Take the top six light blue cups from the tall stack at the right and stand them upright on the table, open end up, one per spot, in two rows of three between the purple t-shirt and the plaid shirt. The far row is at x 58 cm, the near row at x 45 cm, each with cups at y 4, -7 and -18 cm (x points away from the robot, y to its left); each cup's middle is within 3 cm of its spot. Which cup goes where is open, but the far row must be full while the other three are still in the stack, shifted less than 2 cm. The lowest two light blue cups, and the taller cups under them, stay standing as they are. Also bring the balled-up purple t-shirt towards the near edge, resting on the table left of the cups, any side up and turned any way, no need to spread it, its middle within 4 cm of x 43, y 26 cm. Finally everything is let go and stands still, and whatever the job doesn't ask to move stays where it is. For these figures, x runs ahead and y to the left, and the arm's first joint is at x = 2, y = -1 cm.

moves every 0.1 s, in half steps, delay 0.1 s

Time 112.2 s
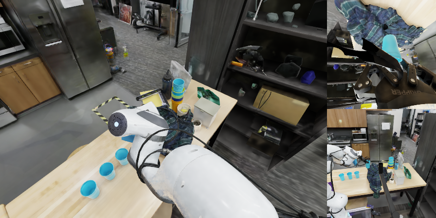C547 R487649375523571567406500533074e534570237

R474528397499508498490
R481524409499506498490
R480526407499506498490
R479530405499506498490
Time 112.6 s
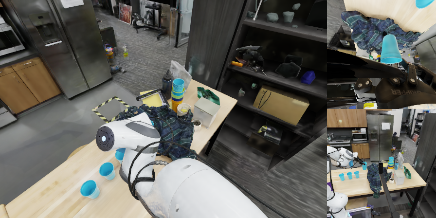C547 R482652364525571566407500536074e535570233

R475536398499508498490
R481530411499506498490
R482540413498506501490
R485548414498506501490
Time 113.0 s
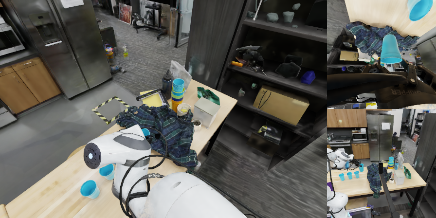C547 R477656354528570566408500539074e535570230

R483560410496506500490
R487552421496506500490
R490562429
R494572438
